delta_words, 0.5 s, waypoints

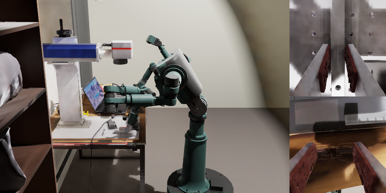R -74 754 2102, -49 87 8, 17 0 99, 35. L -111 806 1607, -36 93 -3, -1 3 100, 15. Base. Head 17 64. Camera 855, 0 34 94, 100 0 0

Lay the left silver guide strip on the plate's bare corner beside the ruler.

R right 0 close 1 L left 91 up 25 near 3 cw 5 close 15 B500500500 E500500
